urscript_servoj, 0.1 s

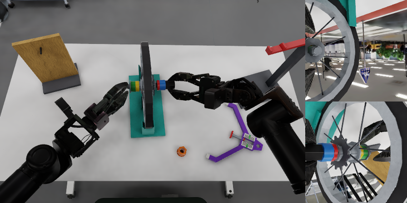R joints -32 -34 34 -81 9 -19 48, 547 -48 161, 34 82 -46, 75 5 66, 28. L joints -11 46 -36 -96 125 8 -15, 530 98 163, 76 -65 0, -3 -4 100, 59. Camera 154 26 861, 43 -2 -90, 1 -100 3
servoj([-0.5646, -0.5953, 0.5886, -1.4193, 0.1549, -0.3349, 0.8409]) # right
rq_move(179) # right
servoj([-0.1973, 0.7951, -0.6329, -1.6835, 2.1837, 0.1426, -0.2606]) # left
rq_move(96) # left

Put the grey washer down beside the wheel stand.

rq_move(255) # right
servoj([-0.2118, 0.7642, -0.6496, -1.6408, 2.1350, 0.1285, -0.3134]) # left
rq_move(203) # left
